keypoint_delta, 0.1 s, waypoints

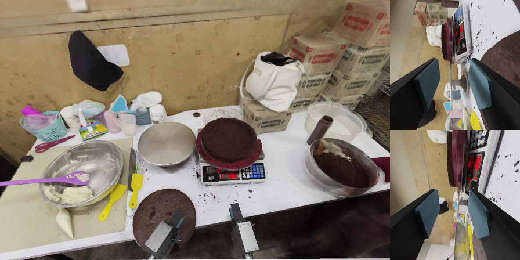R 146 725 303, -15 -10 98, -2 99 10, 38. L -67 725 272, 51 9 86, -4 100 -8, 37. Base. Camera 837, -1 70 72, 100 1 0

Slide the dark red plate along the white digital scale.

R500499500499506501501498499 L501500500499495500498503500 B514495494
